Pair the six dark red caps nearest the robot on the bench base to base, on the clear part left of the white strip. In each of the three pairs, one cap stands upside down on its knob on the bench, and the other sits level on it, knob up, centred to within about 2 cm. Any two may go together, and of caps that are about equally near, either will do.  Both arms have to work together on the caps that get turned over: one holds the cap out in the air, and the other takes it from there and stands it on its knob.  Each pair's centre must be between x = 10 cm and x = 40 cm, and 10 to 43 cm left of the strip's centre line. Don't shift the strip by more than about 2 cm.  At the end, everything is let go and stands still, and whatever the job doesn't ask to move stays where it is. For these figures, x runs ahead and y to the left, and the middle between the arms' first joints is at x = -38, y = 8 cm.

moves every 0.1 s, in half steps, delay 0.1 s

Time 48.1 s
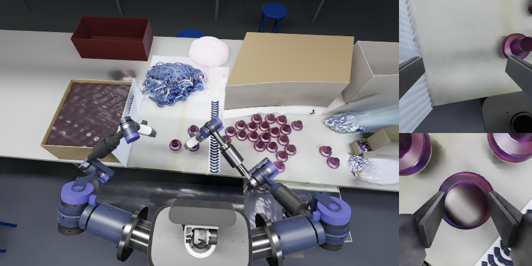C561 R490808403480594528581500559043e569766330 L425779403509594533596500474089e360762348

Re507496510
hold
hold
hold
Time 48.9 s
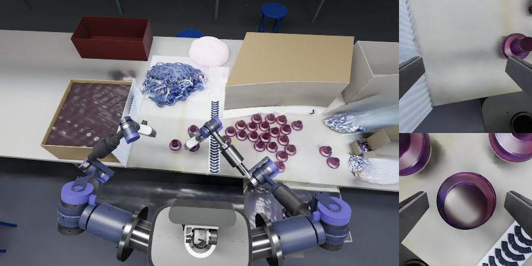C561 R490808403480594528581500559084e570765331 L425779403509594533596500474089e360762348

R529440488
R551418483
R577426481
R591442481
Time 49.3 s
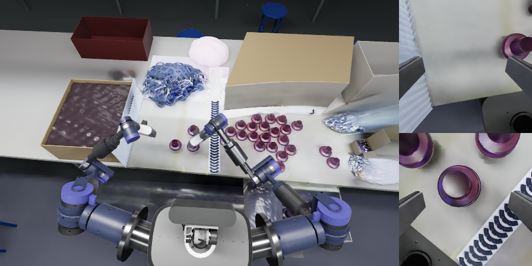C561 R498796400480594528581500559089e574765333 L425779403509594533596500474089e360762348

R589456481
R577458483
R553470489
R532480494
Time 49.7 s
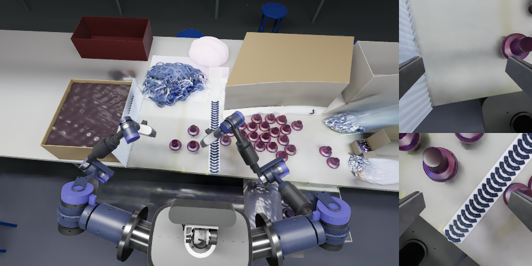C561 R514786396480594528581500558089e583768334 L425779403509594533596500474089e360762348

R512492497
hold
hold
hold
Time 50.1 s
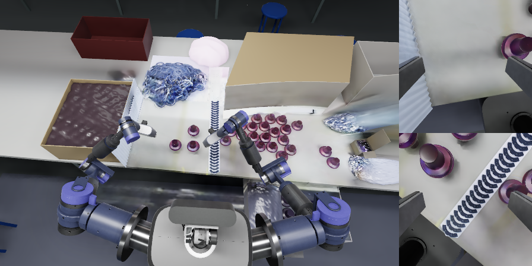C561 R517784395480594528581500558089e584768335 L425779403509594533596500474089e360762348

hold
hold
hold
hold
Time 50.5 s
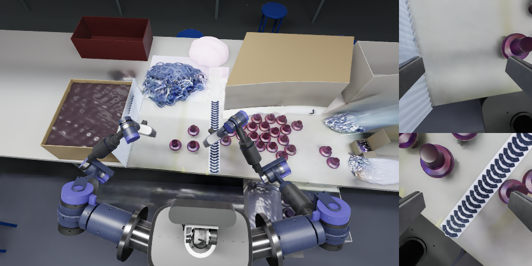C561 R517784395480594528581500559089e584768335 L425779403509594533596500474089e360762348

hold
hold
hold
hold
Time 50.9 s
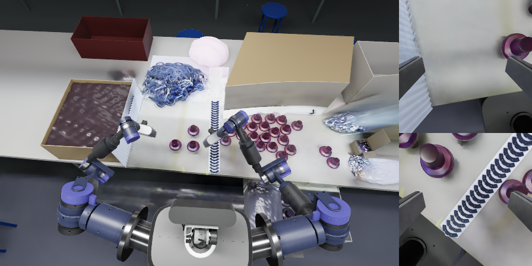C561 R517784395480594528581500559089e584768335 L425779403509594533596500474089e360762348

hold
hold
hold
hold
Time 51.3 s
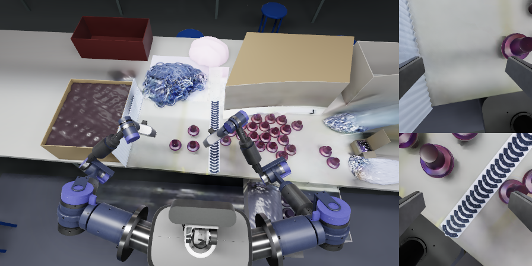C561 R517784395480594528581500559089e584768335 L425779403509594533596500474089e360762348

done
